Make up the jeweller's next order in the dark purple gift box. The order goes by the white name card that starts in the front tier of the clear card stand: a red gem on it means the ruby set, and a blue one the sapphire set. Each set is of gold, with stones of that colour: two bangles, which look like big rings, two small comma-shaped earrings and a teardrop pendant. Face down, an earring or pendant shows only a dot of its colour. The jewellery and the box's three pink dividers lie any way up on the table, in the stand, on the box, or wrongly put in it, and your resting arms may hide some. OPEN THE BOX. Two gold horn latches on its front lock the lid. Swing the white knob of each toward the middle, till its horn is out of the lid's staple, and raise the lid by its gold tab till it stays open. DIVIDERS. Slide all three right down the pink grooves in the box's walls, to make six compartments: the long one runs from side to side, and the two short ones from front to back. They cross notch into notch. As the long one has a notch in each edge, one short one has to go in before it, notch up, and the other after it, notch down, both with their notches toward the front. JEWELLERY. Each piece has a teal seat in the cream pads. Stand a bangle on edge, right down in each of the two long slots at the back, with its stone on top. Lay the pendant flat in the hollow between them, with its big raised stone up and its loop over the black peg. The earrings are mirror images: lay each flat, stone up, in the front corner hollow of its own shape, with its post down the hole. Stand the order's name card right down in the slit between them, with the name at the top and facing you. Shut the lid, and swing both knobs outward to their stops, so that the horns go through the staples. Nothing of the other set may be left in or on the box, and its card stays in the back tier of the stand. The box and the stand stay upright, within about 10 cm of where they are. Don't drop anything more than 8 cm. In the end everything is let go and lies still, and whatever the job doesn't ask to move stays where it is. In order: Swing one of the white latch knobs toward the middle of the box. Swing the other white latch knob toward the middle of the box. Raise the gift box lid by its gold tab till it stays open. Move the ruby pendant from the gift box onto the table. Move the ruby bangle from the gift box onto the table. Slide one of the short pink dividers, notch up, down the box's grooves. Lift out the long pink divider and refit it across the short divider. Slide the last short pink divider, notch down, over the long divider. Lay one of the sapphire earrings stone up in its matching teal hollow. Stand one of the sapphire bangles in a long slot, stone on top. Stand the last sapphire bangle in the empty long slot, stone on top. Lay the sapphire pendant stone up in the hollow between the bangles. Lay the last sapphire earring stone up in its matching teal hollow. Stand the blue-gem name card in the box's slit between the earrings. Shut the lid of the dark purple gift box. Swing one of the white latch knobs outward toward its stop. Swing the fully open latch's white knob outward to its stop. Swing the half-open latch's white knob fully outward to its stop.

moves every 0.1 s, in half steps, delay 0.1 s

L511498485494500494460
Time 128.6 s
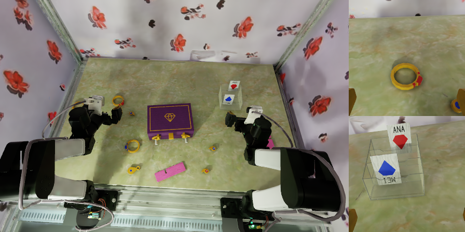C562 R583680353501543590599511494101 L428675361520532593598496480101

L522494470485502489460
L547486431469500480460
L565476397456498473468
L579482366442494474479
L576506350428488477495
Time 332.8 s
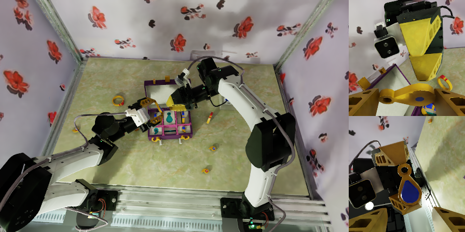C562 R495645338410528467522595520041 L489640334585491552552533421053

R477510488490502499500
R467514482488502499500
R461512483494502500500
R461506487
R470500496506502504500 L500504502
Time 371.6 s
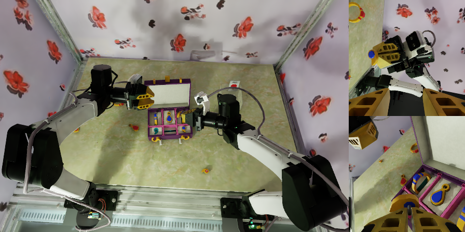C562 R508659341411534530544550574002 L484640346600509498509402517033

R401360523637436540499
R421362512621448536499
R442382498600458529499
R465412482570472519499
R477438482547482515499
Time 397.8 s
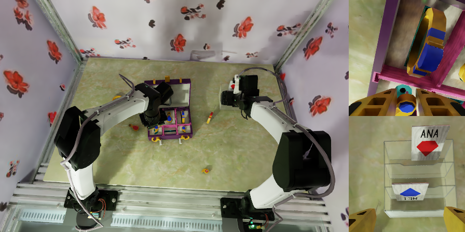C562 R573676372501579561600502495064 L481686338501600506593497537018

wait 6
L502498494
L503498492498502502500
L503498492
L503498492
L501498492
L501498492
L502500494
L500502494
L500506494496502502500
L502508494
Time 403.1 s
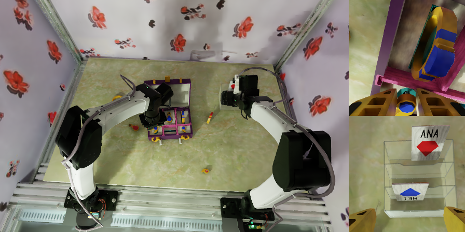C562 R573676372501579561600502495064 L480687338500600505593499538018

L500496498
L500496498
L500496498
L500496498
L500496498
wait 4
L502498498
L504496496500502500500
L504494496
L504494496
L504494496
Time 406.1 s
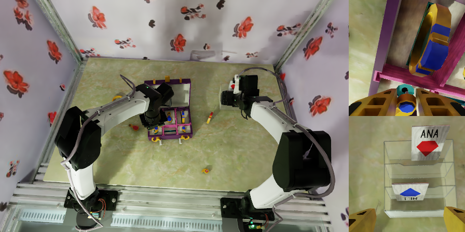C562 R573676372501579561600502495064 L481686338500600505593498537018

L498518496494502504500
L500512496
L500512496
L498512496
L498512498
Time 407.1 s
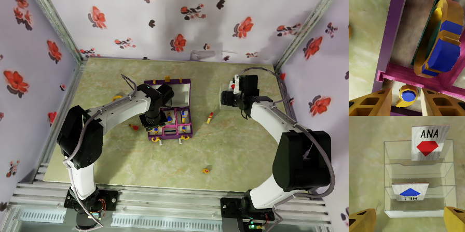C562 R573676372501579561600502495064 L480687337498600502593501537027

L500512502
L500510502
L500512502
L500512502
L500510502
L500504502
L500496502
L500478502
L500458502
L500452502
L498450500
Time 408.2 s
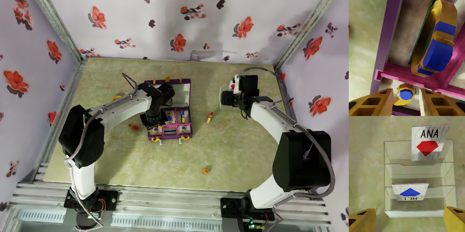C562 R573676372501579561600502495064 L481686337498600502593501537025

L496462496
L494472494
L496474496
L498476498
L498476500
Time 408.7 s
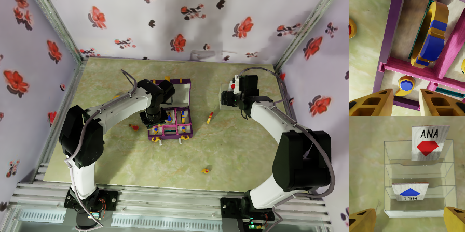C562 R573676372501579561600502495064 L481683337497600501593502537025

L498476502
L500476502
L500478502
L500482502
L500484500
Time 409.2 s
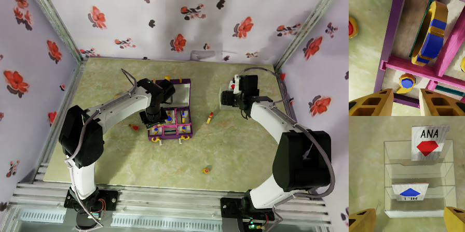C562 R573676372501579561600502495064 L481682337497600500593503537025

L500486500
L500488500
L500494500
hold
L500504500
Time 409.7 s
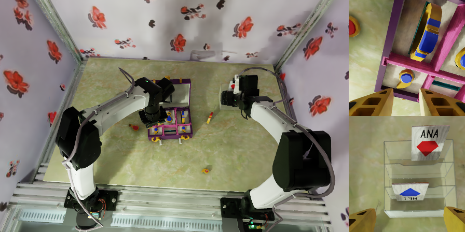C562 R573676372501579561600502495064 L481680337499600502593500537025

L500504500
L500504500
L500504500
L500504500
L500504500
L500504500
L500504500
L498504500
L498504500
L498504500
R500504506 L498504500
R501508510 L498504500
R502516524502500500500 L498504500
R503522540 L498504500
R504522552506500502500 L498504500
R506518556508500501500
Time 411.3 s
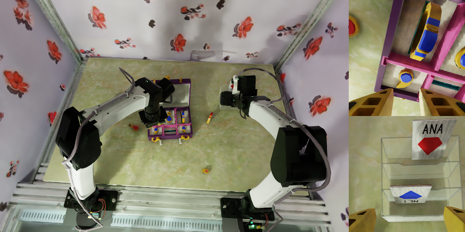C562 R573680374501580559600502495064 L481680337499600502593500537025

R505508548510500501500
R503502540510500501500
R500494528508498501500
R500490522506498502500
R501490516
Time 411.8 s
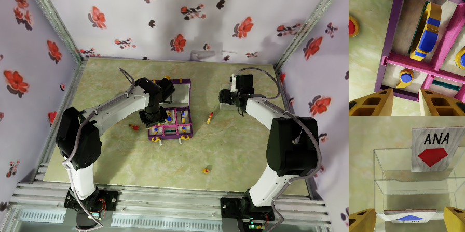C562 R573683379501579561600503494064 L481680337499600502593500537025

R501492514
R501496512
R501496510
R501498508
R500498506
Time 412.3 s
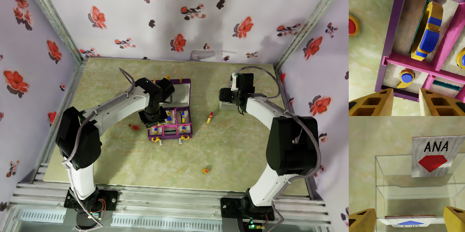C562 R574682381501578562600503495064 L481680337498600502593501537025

hold
hold
hold
hold
hold
R500502498 L508496503510498497539
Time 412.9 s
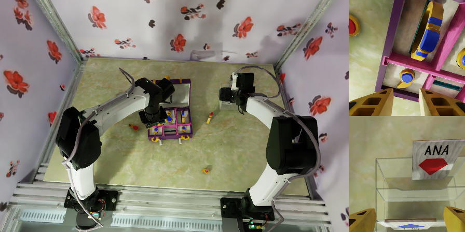C562 R574682381500578563600503495064 L481680337498600502593501537025

R500506498 L517492507518498495539
R500512498498502500500 L537476515545492485519
R500518496 L558450526570486473500
R500520494494500500500 L577424537591478456500
R500518494 L590408556602470441500
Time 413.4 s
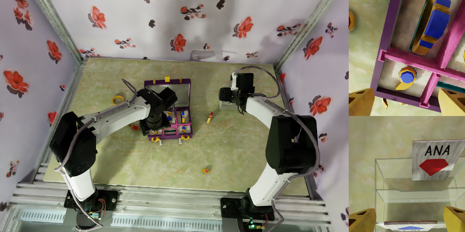C562 R574683382500578563600503495064 L483682333498599516592495538063

R500512494 L595406568601462429500
R500508494 L599404573599458419500
R500506494 L602394575594454407500
R500506496 L603380573591454395500
R500506496 L601366569582454386500
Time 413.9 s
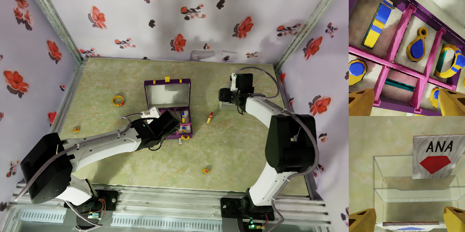C562 R573684382500578562600503495064 L494678336519576563577449539063

R500506496 L597354563578456378500
R500506496498502500478 L580364553563464393500
R500506496498502500478 L559388542548472412500
R500506496498502500489 L534410530532482438500
R502504496498500498495 L519422521523488454500
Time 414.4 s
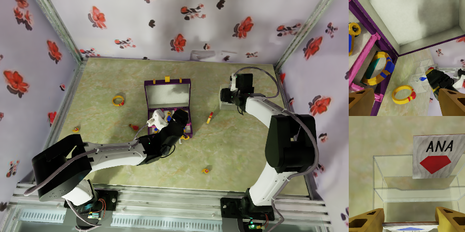C562 R573684382500579562600503495047 L506667342532537587534409526063

R502498496498500498495 L513438513516492469500
R502490496498502498495 L511454509512496477500
R500470496498502500505 L510462505511498483500
R500452498 L510464505511498485500
R500430498 L510470503509498487500
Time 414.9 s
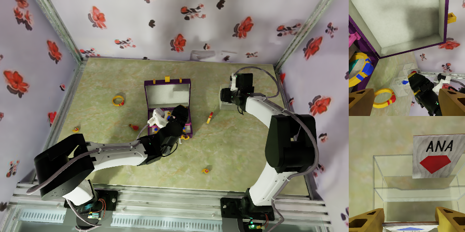C562 R573683382500579561600503495047 L507662343532528590522405522063

R500416496 L508476503507500489500
R499410492 L506486502504500494500
R501402490 L504492502
R501412488
R501424486
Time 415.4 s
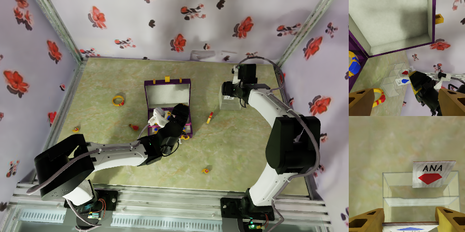C562 R573674384500580560600503495047 L508659344533523592517403519063

R488446477505504508500
R476456472509508515500
R453458459521516541500
R432462449530524562500
R410458448540528583500
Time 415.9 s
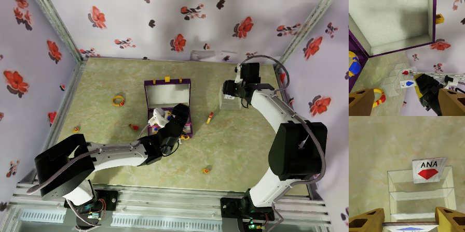C562 R572671379497579562599512489047 L508659344533523591517403519063

R395446459547530597500
R391434466546528607500
R394426469544524613500
R394420469538518618500
R393420463534512620500
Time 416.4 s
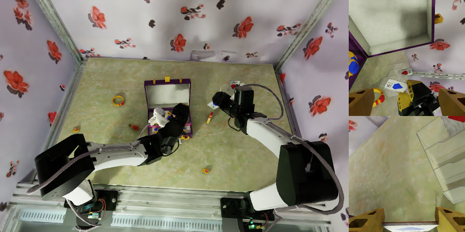C562 R556676366473561575574563475047 L508658344533523592516403519063

R391416460528504620500
R393414455525498623500
R399410457520490617500
R405418455514484613500
R425434461510484589500
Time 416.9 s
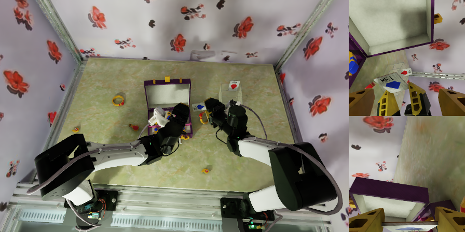C562 R537674357447528580516596477047 L508658344533523592516403519063

R441440466509484570500
R462438477511488545500
R477446482512492529500
R485462483509494517500
R487476483507494510500
